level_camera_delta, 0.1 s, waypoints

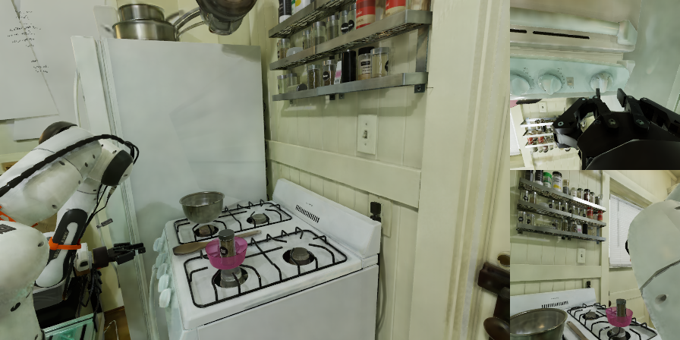R -472 497 933, 84 7 54, -54 2 84, 39. Camera 468, -1 22 98, 100 6 0

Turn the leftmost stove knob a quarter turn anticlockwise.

R525498512501516500499
